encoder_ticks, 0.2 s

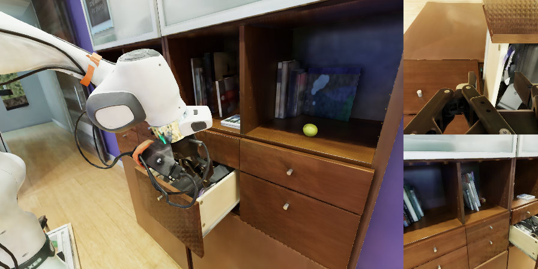R joints -10 -22 -21 -145 8 141 -45, 432 -224 -56, 34 6 -94, -16 99 1, 51. Camera 177 -605 252, 55 75 -36, 79 -61 -7
1931,1802,1808,393,2142,3655,1539,51

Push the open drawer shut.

1899,1737,1843,289,2097,3678,1583,50
